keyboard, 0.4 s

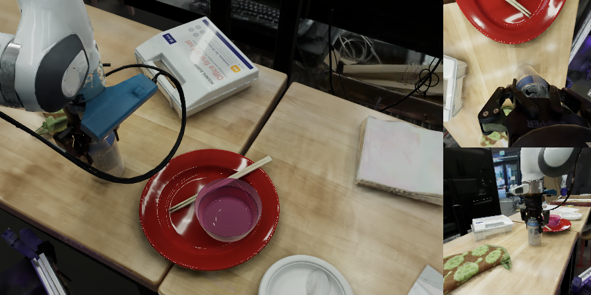R -230 646 511, 0 100 0, -58 0 -81, 67. Camera 719, 0 78 62, 100 0 0

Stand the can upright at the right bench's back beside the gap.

> r29 x40
